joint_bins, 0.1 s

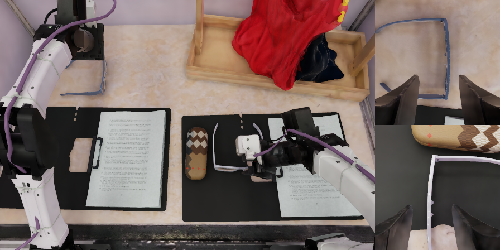R joints 12 81 40 -31 -51 -73, 236 -145 78, 4 80 -59, 100 2 9, 46. L joints -4 128 117 -41 -9 -1, 558 291 138, 62 10 -78, 3 -99 -11, 46. Camera 3 -17 841, 41 3 -91, 1 -100 -3

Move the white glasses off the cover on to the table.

128 130 126 131 128 128 133 128 128 128 128 128 128 135
